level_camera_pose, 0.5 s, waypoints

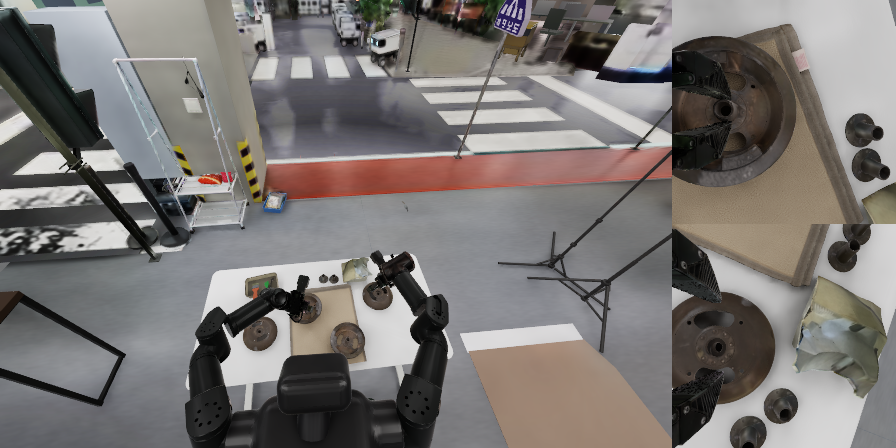R 213 1194 681, -16 96 23, 87 3 50, 73. L -145 1235 589, 9 93 35, 97 -1 -23, 24. Camera 1278, 0 73 69, 100 0 0
R553799420484596523587503550073 L464809397509593535597499477024

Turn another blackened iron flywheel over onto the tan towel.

R557801419487597523587500548072 L463809399508593536598500479044
